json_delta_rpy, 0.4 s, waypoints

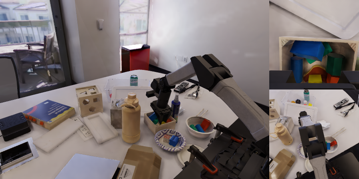R 481 -99 51, 20 -5 -98, -23 -97 0, 26. Camera 35 516 625, 66 -60 -45, -66 -75 2

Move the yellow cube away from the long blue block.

{"arm": {"position": {"x": -1.4, "y": 1.4, "z": 4.5}, "rotation": {"roll": 0.2, "pitch": 0.4, "yaw": 0.1}, "grip": 0.27}}
